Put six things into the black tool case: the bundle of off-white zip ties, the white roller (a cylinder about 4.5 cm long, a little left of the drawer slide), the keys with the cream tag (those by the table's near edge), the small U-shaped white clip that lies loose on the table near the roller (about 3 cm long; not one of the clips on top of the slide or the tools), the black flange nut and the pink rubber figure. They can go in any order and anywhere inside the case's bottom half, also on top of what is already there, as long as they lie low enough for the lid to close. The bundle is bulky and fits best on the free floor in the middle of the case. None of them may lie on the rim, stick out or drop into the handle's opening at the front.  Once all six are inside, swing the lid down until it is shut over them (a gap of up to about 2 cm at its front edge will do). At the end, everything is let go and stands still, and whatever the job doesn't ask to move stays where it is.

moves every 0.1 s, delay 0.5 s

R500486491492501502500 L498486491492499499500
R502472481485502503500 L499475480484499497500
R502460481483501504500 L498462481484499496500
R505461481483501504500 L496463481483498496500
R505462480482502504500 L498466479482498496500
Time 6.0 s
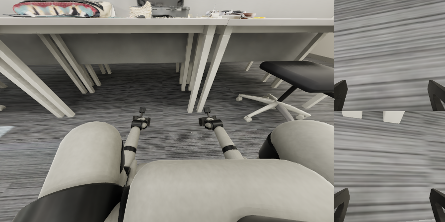C545 R587664380513568572598479502089e578607265 L449663379490568572598517497089e458607263

R503461481483502504500 L499465480482499496500
R502460482483502504500 L499463481483499496500
R505463484486497506500 L496466483486503494500
R510475486489499502500e525459509 L493479485489502497500e475460508
R514481491492503496500 L490486488491497502500
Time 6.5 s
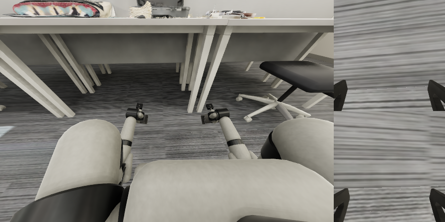C545 R587652370510586550599486505089e583604267 L447651369491586550599512497089e454604266

R505479490492499502500 L497482489491501497500
R498482490492499503500 L503485490492501497500
R507480495495504497500 L495486494495497502500
R504487498497504496500 L502492496496496503500
R499481491492499504500 L504486488491501496500
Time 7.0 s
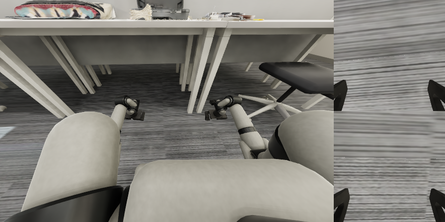C545 R585635365503595530600495507089e589589277 L443635363496595530600506496089e442589274

R502483489492500503500 L502488488491500497500
R507482495496503498500 L495486494495497502500
R505476492492500501500 L498480491492500498500
R498479491492501501500 L505484489492500496500
R506480497497502498500 L497485494496497501500
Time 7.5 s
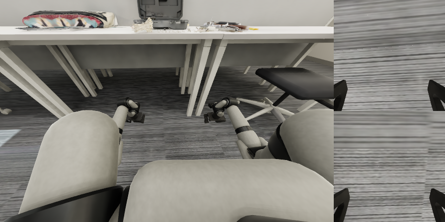C545 R581642363502598520600497506089e585587280 L440641361497598520600503496089e440587278

R504476492492501502500 L497480491491499499500
R499481490492501501500 L506485487491499498500
R506467497496500500500 L497471496496500499500
R503471501500502499500 L500474500500498501500
R500465501500500500500 L504470499499500499500
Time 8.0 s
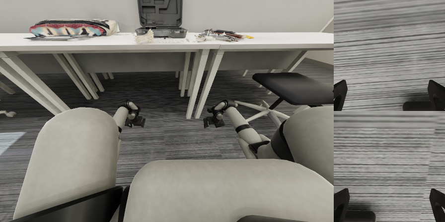C545 R588650358500600508600500504089e591585283 L445649358499600508600501496089e444585282

R501475498500501499500 L505479496499499500500
R501468497 L503472496499500499500
R502477498 L501479496499499500500
R502469497 L503472498499501498500
R502477499 L502479497499499500500
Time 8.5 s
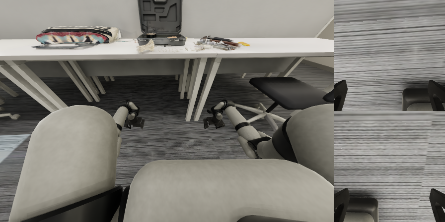C545 R585654355499600501600501503089e588585284 L442653355499600502600501497089e441585283

R502468498 L502472498499501499500
R501476498 L502478498499499500500
R501468498 L504472498499501498500
R501477499 L503480497499499500500
R502468498 L502472498499501499500
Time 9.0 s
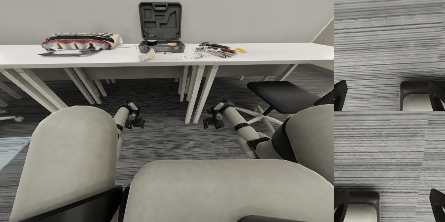C545 R585653356499600501600501502089e587584284 L442653355500600501600500497089e442584284

R501475499 L501479497499499500500
R501468498 L503473498500500498500
R502477498 L503480497500499499500
R502469498 L503472498499501499500
R502476498 L503480497499500500500
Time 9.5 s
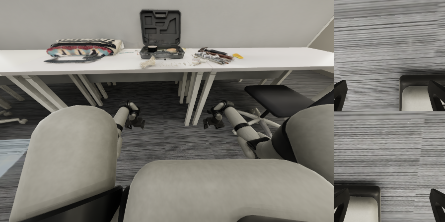C545 R588653355499600501600501503089e590584283 L444652353499600501600501498089e445584282

R502468498 L502471499500501499500
R501476499 L501479497499499500500
R502468498 L502472498499500499500
R503477498 L503480497499499500500
R502468498 L504473497499501499500
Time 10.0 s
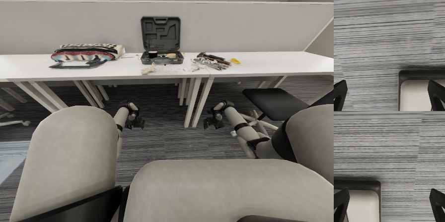C545 R589659355499600501600501503089e592590284 L447658354500600501600500498089e447590282

R502475499 L502479497499499500500
R502468498 L503472498499500498500
R502476499 L503479497499499500500
R502468498 L502472498499501499500
R502475499 L503479497499500500500
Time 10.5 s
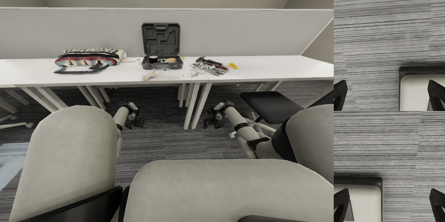C545 R585660358498600502600502503089e588590286 L442659356499600501600501498089e442590284

R502468498 L504472497499501498500
R502477498 L503479497499499499500
R502468498 L501472498499500499500
R502476499 L501479497499499501500
R502468498 L502472498499500499500
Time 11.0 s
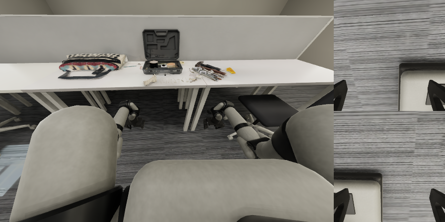C545 R586651352499600501600501504089e590581281 L443650350499600501600501498089e444582279

R502476499 L503479497499499500500
R502468498 L503473497499501498500
R502475499 L501479496499500500500
R502468497 L503472497499501498500
R502477498 L503479497499499500500
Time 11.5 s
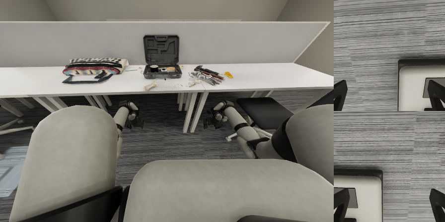C545 R586653353498600501600502503089e589583282 L443652352499600501600501498089e443583281

R501468499 L502472498499500499500
R502475500 L502478498500499500500
R502469498 L503472498500501498500
R501476499 L502480497499500500500
R501469498 L503471499499501499500
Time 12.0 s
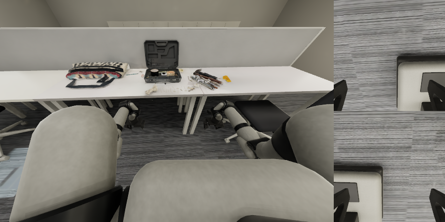C545 R588655355499600501600501502089e590585284 L445654356500600501600500497089e444585284

R501477498 L504478498499499500500
R502468499 L503470500500501499500
R501475500 L502479497499499500500
R502468498 L504473497499501498500
R501476499 L503479497499499500500
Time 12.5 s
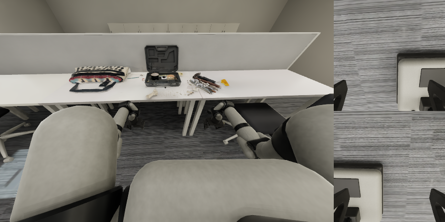C545 R586652355499600501600501504089e589582284 L443651353500600501600500499089e444583282

R501468498 L503472497499501498500
R501475499 L503478497499500500500
R502468498 L503472498499501498500
R502477498 L503479497499499500500
R500476494499492499500 L507478494499507500500
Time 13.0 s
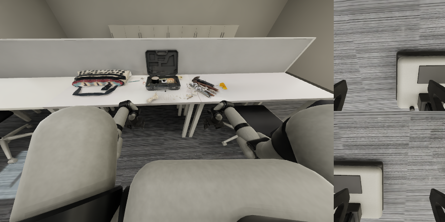C545 R586659357499600501600501503089e589589285 L443658356499600502600501498089e444589284

R497473491499484499500 L510476490499516500500
R499470487500480500500 L514474485499521499500
R502468487501480499500 L509472485500519500500
R501469483500480498500 L512472482500519500500
R498471482500481499500 L516475479500520500500
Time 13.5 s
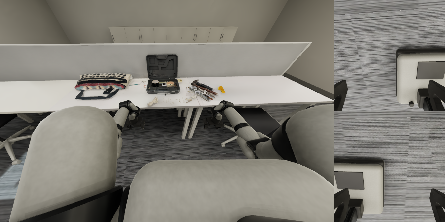C545 R583656354499600501600501505089e587586282 L441655352499600501600501497089e439586281

R497470481500481500500 L518475477499520500500
R498470480501481499500 L519474477500520500500
R498469479501480498500 L520473477500520500500
R496470478501480498500e517442493 L520473476500520500500e485457501
R500479488501489499500e510459496 L512483487500511500500e491470502
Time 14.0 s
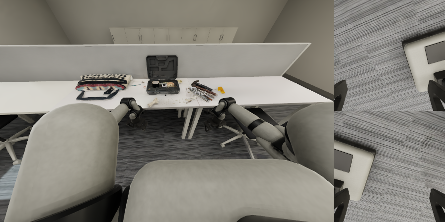C545 R581644342499600500592501539089e603572275 L450643342499600501593501463089e429574274

R505486500 L502491498
R505494504 L498499502
R502498500 L499503498
R502498500 L500502498
R502498500 L500502499
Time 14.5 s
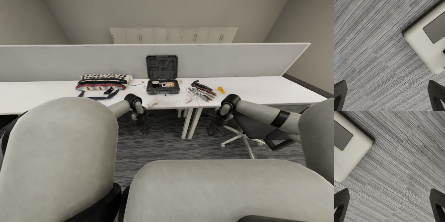C545 R577633330499600499574501567089e613552272 L461631330500600500575500434089e421560272

L501502498
hold
hold
hold
hold
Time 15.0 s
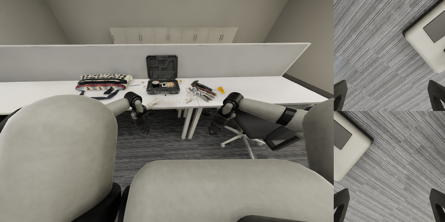C545 R577631331499600500573500568089e614548271 L461629331499600501574501433089e420557273

B505501501
B510502501
B515502500
B518503500
B519503500
B519504500
B519504500
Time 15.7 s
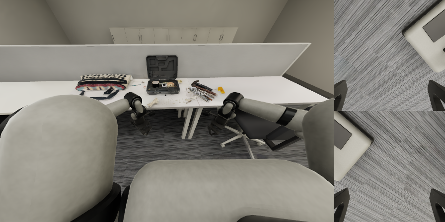C545 R578631331499600500573500568089e614548272 L461630330499600500575501433089e420557273

B519504500
B519504500
B519504500
B519504500
B519504500
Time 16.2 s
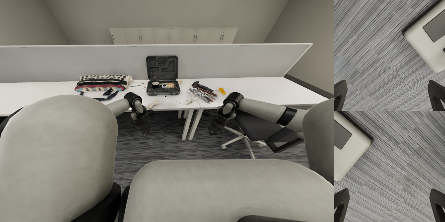C545 R578628339500600500573500568089e615546280 L462628338499600500575501434089e421555280

B519504500
B519504500
B519504500
B519504500
B519504500
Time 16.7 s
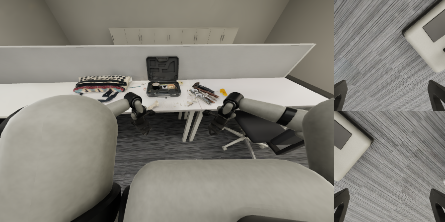C546 R578632337500600500574500567089e614550277 L461632337499600500574501433089e420559279

B519504500
B519504500
B519504500
B519503500
B518503500
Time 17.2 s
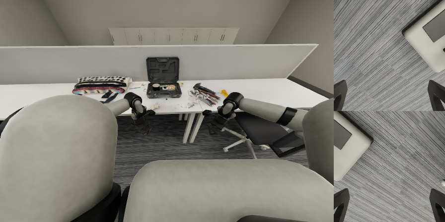C545 R576632335500600500573500568089e612549276 L459631335499600500575501433089e418558277

B518504500
B518504500
B519504500
B519504500
B519504500
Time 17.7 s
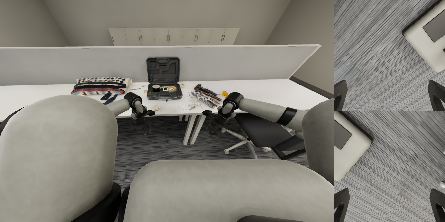C545 R578630335500600500574500567089e614548275 L461630335499600500574501433089e420557278

B519504500
B519504500
B519504500
B519504500
B519504500
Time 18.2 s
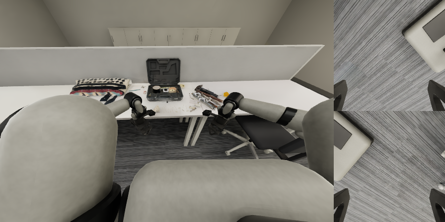C545 R578634336500600500573500568089e615551276 L461633335499600500575501433089e421560278

B519504500
B519504500
B519504500
B519504500
B519503500
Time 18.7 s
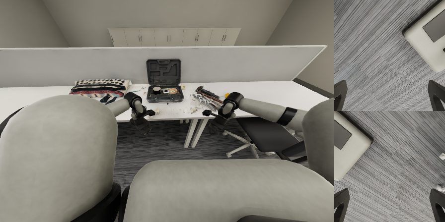C545 R579631335500600500574500568089e615549275 L462631334499600500574501433089e422558277

B519503500
B519504500
B519504500
B519504500
B519504500
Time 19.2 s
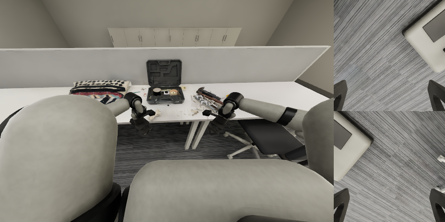C546 R577635339500600500573500568089e613553279 L460634337499600500575501434089e419561280

B519504500
B519504500
B519504500
B519504500
B519504500
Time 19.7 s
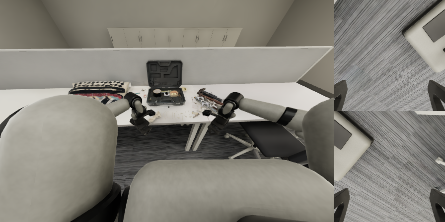C544 R579631340500600500572500569089e616548281 L462630337499600500576501435089e422557279

B519504500
B519504500
B519504500
B519504500
B519504500
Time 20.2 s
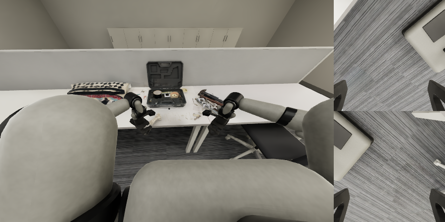C545 R576633337500600500573500568089e612550278 L459632336499600500575501434089e419559278

B519504500
B519503500
B519503500
B519504500
B519504500
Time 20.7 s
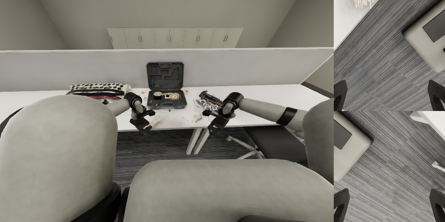C545 R573632338500600500574500568089e609550279 L456632338499600500574501433089e415559281

B519504500
B519504500
B519504500
B519504500
B519504500
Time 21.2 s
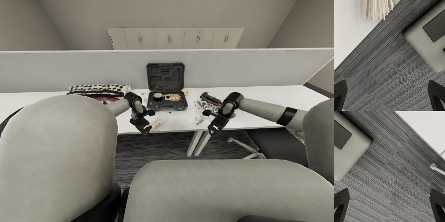C545 R579630334500600500573500568089e616548275 L462630333499600500575501434089e422557275

B519504500
B519504500
B519504501
B518504500
B518504500
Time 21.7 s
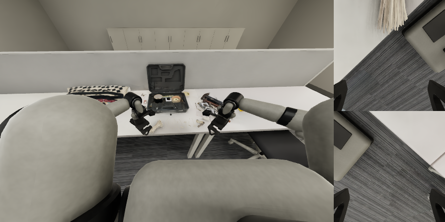C545 R579633332500600500574500567089e614551272 L462633333499600500574501432089e420560276

B518504500
B519504500
B519503500
B519503500
B519504500
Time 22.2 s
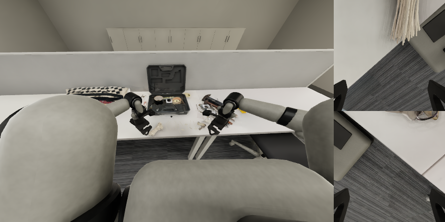C546 R576632336500600500573500568089e613550276 L459631335499600500575501434089e419558277

B519504500
B519504500
B519504500
B519504500
B519504500
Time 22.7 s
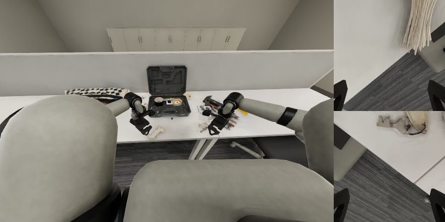C545 R578630337500600500573500568089e615547277 L462629336499600500575501434089e421556278

B519504500
B519504500
B519504500
B519504500
B519504500
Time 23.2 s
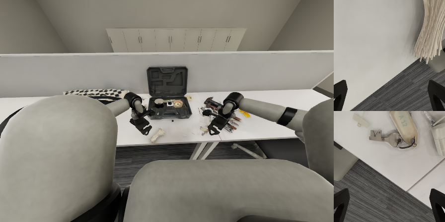C545 R576632336500600500574500568089e613550276 L460631335499600500574501433089e419558278

B519504500
B519504500
B519504500
B519504500
B519503500
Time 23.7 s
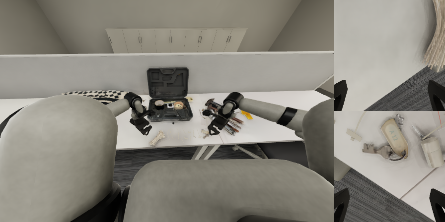C545 R576632336500600500573500568089e613549276 L459631334499600500575501434089e419558277

B519503500
B519503500
B519504500
B519504500
B519504500
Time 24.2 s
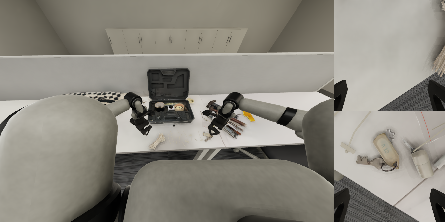C545 R577633338500600500573500568089e613551278 L460632337499600500575501433089e419559279

B519504500
B519504500
B519504500
B519504500
B519504500
